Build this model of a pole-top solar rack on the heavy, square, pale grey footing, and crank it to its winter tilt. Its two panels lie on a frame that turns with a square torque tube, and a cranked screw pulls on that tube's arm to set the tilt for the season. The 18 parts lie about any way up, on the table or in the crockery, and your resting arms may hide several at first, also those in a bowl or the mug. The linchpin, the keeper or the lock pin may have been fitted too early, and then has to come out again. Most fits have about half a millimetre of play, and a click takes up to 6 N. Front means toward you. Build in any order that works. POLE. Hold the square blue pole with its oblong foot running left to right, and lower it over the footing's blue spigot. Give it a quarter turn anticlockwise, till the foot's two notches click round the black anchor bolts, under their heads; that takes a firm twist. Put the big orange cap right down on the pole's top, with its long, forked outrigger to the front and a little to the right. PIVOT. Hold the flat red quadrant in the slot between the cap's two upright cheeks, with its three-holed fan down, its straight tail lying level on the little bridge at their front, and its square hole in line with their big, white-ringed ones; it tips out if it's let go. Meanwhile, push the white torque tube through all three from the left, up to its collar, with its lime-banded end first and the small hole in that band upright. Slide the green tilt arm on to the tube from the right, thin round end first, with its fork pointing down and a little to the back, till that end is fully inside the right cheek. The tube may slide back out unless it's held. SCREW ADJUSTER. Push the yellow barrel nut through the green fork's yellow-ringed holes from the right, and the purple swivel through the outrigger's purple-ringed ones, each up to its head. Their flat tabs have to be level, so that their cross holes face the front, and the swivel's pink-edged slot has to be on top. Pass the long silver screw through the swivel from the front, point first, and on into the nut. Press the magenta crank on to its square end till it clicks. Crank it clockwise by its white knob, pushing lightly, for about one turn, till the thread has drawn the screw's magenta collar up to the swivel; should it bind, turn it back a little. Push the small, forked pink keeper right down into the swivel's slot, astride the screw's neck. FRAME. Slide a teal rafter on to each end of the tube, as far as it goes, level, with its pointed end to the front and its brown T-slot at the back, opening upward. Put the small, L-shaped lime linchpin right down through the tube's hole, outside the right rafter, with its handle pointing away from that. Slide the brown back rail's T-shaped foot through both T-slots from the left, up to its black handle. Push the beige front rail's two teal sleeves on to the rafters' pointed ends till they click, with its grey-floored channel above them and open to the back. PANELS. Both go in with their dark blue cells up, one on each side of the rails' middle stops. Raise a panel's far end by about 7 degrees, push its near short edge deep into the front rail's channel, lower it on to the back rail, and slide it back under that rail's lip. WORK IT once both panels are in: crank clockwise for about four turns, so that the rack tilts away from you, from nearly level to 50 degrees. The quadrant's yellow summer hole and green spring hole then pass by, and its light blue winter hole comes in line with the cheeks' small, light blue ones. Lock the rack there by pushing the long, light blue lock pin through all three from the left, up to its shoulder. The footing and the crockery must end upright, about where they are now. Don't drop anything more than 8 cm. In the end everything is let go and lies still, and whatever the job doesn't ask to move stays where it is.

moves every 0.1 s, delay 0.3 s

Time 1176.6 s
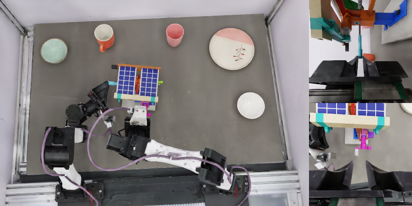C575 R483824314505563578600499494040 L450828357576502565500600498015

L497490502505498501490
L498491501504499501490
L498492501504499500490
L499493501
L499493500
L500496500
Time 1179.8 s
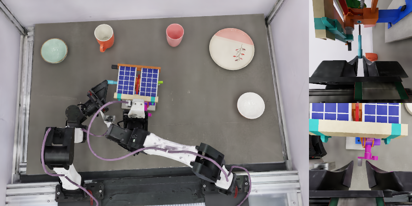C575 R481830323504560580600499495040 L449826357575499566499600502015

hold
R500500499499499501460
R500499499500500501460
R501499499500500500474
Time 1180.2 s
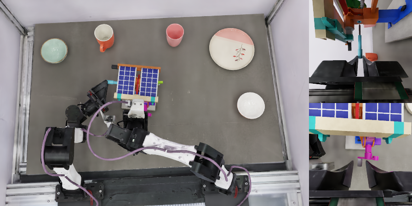C575 R481831323505561579600498495040 L449826357575499566499600502015

R499497500501500501486
R499497500501500501486
R499497500501500501486
R499497500
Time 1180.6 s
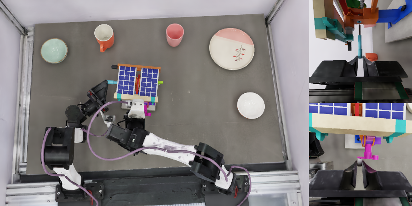C575 R481832323505561579600498496014 L449826357575499566499600502015

R499497500
R499497500
R500497500
R500497501
R500497501
R500497501
R500497500
R500497501
R500497501
R500497501
R500498500
R500498500
R500498501
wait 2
R501494500500500499490
R502490499499500498490
R504484499
R505479500
R508478499
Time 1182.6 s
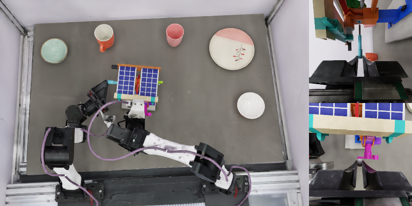C575 R481832323505561579600498496014 L449826357575499566499600502015

R511478499500500500490
R515480498
R518483498
R520492499
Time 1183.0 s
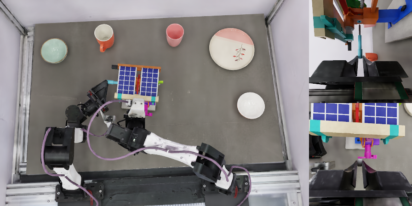C575 R482828323504561579600498496014 L449826357575499566499600502015

R520499499499499497490
R517503499
R516506499500499498490
R515509500
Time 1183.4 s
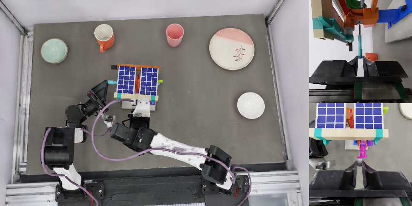C575 R486823322503561579600501495014 L449826357575499566499600502015

R513512500
R514516500499499497490
R514521501498500496490
R513526501497500494490
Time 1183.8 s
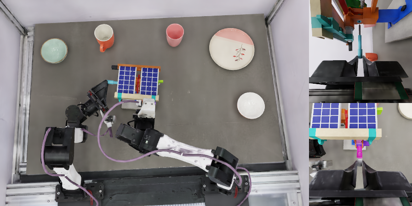C575 R489822322502560580600503496014 L449826357575499566499600502015

R511531501497500493490
R508536501496500492490
R506541500496500491490
R503544501495500489490
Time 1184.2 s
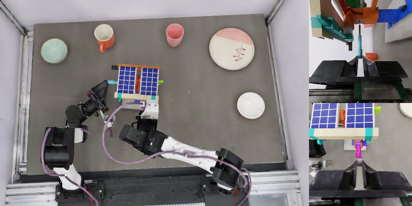C575 R490823322498558581600508496014 L449826357575499566499600502015

R501547501494500488490
R497549501494501487490
R492550502493501487490
R488548503492501488490
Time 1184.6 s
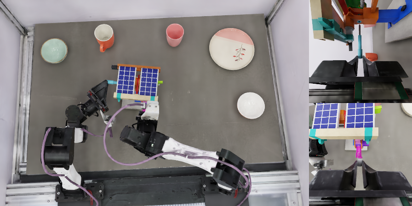C575 R489823321497557582599510497014 L449825357575499566499600502015

R485545503492500491490
R483543503492501494490
R480543503491501496490
R477540504491501498490
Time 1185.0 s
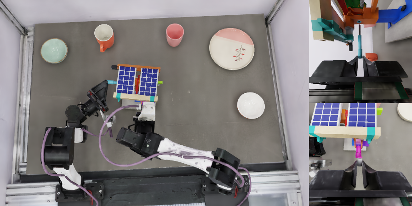C575 R489824321502555583600501497014 L449826357575499566499600502015

R475537503491501500490
R473532504492500502490
R471527505493500505490
R473527504493501505490
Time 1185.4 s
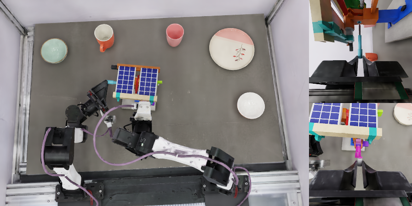C575 R488823321506555583600495497014 L449826357575499566499600502015

R479527504494501504490
R487525503495501502490
R493518501495501501490
R495514501496501500490
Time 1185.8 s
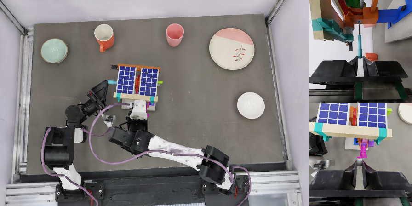C575 R482826322504558581600498497014 L449826357575499566499600502015

R496514500496501500490
R496513500497500499490
R497508500
R498502499
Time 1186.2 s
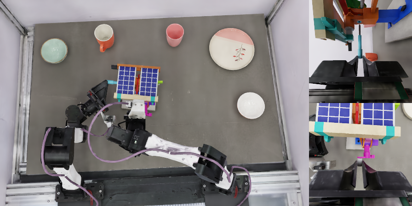C575 R481828322503559581600499497014 L449826357575499566499600502015

R498498499
R498497499
R499498499
R499498499
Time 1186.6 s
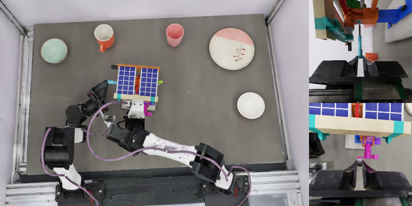C575 R481831322504561579600497496014 L449826357575499566499600502015

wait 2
R502499500498502500490
R504498501496503499490
R504494502497503499490
R504494502497502498490
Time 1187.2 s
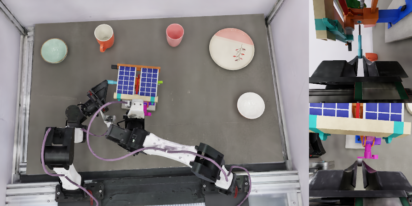C575 R481830322504561579600498496014 L449826357575499566499600502015

R505492502
R506489503
R509488503500500499490
R511488503
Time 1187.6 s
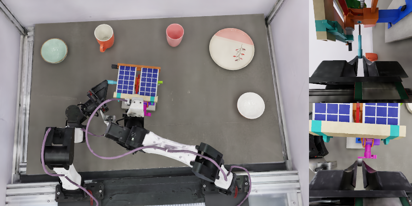C575 R480828323505563577600499495014 L449826357575499566499600502015

R513489503
R516488502
R518487502
R519488502
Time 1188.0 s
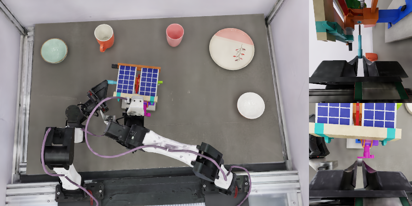C575 R480826323505565576600498495014 L449826357575499566499600502015

R516491502
R514494502502500498490
R512496502502500497490
R512496502502500497490
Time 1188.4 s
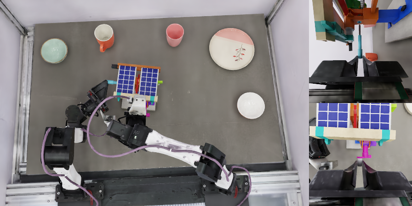C575 R482824323504565576600500494014 L449826357575499566499600502015

R512495502502500498490
R512495502502500497490
R510495502502500498490
R507497502
